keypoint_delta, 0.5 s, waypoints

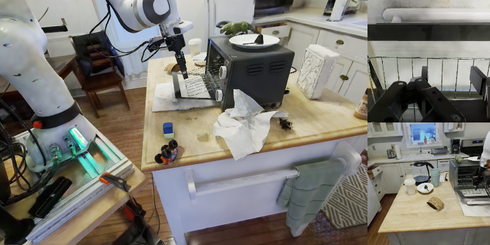R -22 309 761, 20 98 -3, -10 5 99, 60. Camera 404, -6 60 80, 100 9 0

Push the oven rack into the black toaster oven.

R505501491500503513503496505
